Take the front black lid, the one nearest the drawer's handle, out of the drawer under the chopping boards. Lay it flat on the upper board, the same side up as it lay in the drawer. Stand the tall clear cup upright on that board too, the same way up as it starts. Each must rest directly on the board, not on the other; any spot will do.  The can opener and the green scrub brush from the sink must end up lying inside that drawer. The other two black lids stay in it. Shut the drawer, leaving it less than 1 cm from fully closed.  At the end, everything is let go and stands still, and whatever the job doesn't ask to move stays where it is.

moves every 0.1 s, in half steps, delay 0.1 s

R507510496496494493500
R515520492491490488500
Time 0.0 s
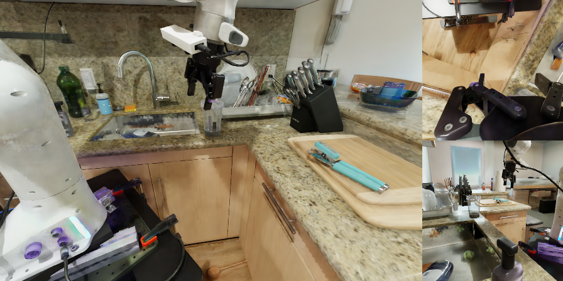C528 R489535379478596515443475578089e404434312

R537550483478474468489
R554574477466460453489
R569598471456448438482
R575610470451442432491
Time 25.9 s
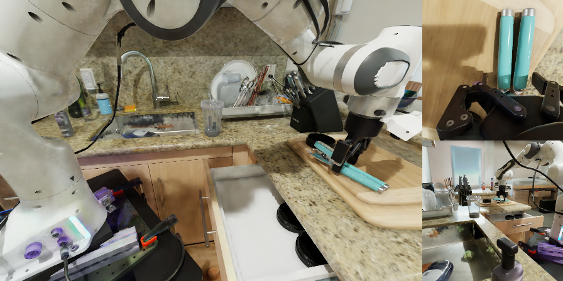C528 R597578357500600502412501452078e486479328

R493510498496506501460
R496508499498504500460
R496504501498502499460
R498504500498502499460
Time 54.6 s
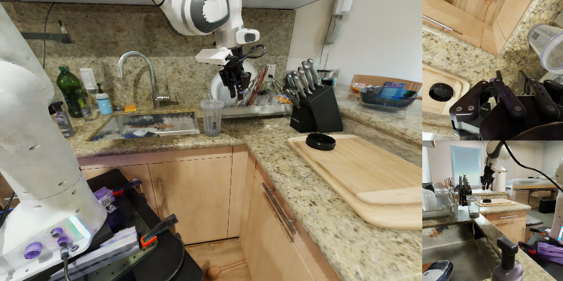C528 R520535420521596520438497579041e421434336

R402538581492486500500
R424564553490490502500
R444572532493496504500
R463570507491500504500
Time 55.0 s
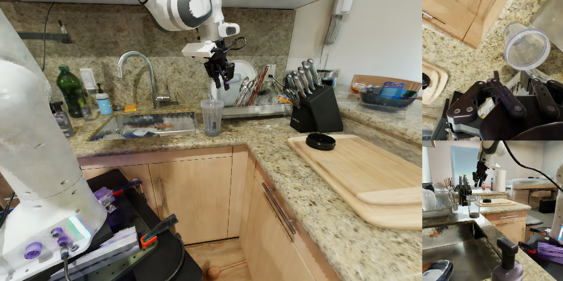C528 R510533433522595523431498573044e419433337

R473562490491504504500
R473554484491504504500
R473548482491504506500
R473548480489504507500
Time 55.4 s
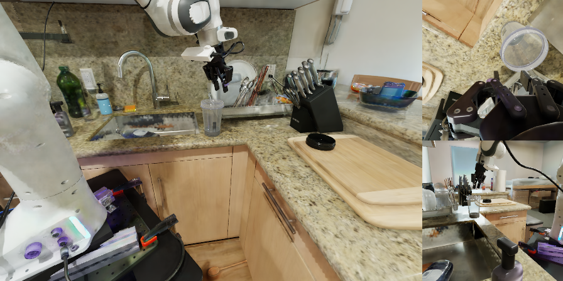C528 R511535434522595523431498572044e420434338

R471548480489504507500
R473542484491506504500
R481528488493504504500
R490512492
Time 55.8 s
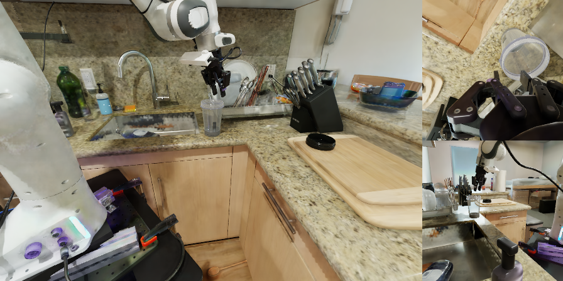C528 R508540433520596520431500573044e420434339

R499500496
R503496495
R503496497
R501496498
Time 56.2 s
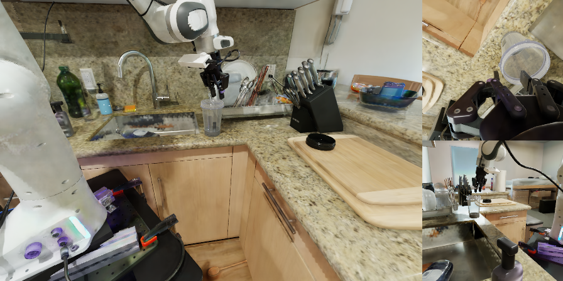C528 R507542432520596518432500574044e421434339

R500496500
R498496500
R499496502
R500494502
R500494502
R502496500
hold
